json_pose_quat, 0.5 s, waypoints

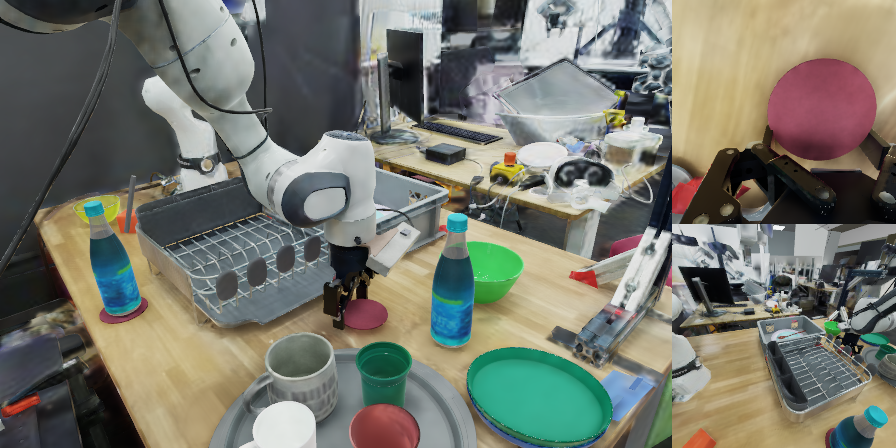R 639 40 4, -1 3 -100, -92 -40 -1, 85. Camera 236 -520 515, 51 75 -42, 81 -58 -6
{"arm": {"position": [0.639, 0.040, 0.004], "rotation": [0.011, -0.835, 0.550, 0.013], "gripper": 0.085}}

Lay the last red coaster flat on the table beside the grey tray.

{"arm": {"position": [0.639, 0.039, 0.002], "gripper": 0.088}}
